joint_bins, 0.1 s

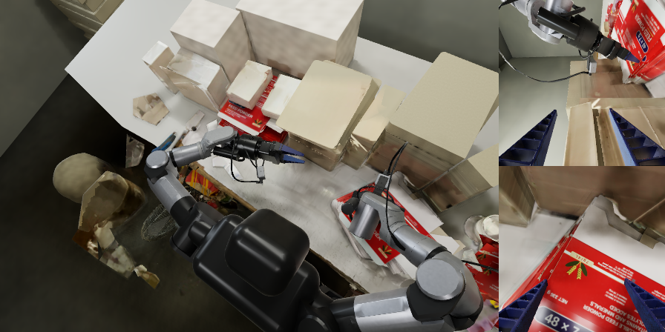R joints 56 -153 -57 -126 -65 52 -2, 419 -211 98, 51 -8 -86, 10 -98 15, 103. L joints -26 81 -31 -114 0 -39 109, 370 80 276, 21 -98 0, 0 0 -100, 71. Camera 117 -117 1176, 14 35 -92, 54 -81 -23

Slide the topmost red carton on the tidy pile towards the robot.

128 126 128 129 128 128 129 255 128 128 128 128 128 128 128 173
